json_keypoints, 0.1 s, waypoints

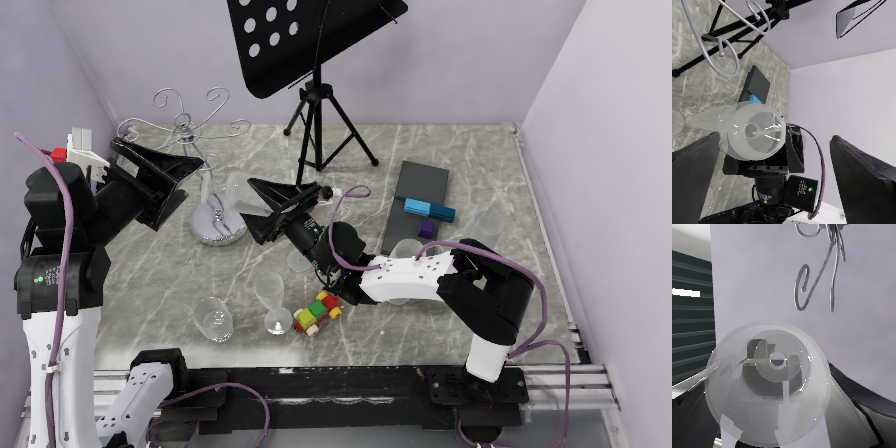R 266 132 333, 70 65 29, -3 44 -90, 68. L 240 225 412, 89 -37 -26, 4 -49 87, 89. Camera -180 5 966, 52 -3 -85, -2 -100 2
{"right": {"points": [181.9, 54.2, 297.5, 267.7, 112.5, 372.0, 264.8, 151.3, 293.5]}, "left": {"points": [132.7, 270.2, 442.7, 242.0, 198.5, 459.4, 237.3, 252.1, 364.5]}}

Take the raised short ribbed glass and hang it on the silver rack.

{"right": {"points": [177.7, 44.9, 304.1, 266.3, 101.2, 371.7, 264.2, 134.6, 311.8]}, "left": {"points": [133.2, 269.7, 443.1, 242.5, 197.6, 459.6, 237.4, 251.9, 364.1]}}
